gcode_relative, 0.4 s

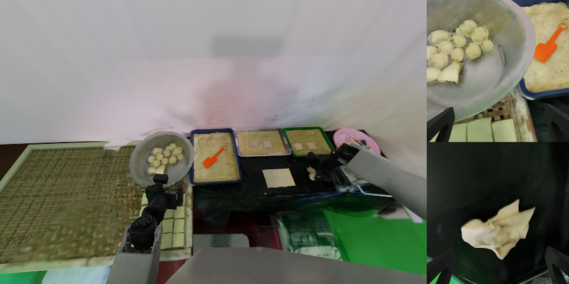R 460 -533 44, 1 0 -100, 84 -55 0, 89. L 340 226 188, 78 -7 -62, -9 -100 0, 89. Base. Head 0 56. Camera 160 59 785, 56 -2 -83, -1 -100 2

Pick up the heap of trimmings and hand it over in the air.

T1 G91 G1 X-5.6 Y9.0 Z-19.1 A0.5 B0.4 C0.9 S90.0
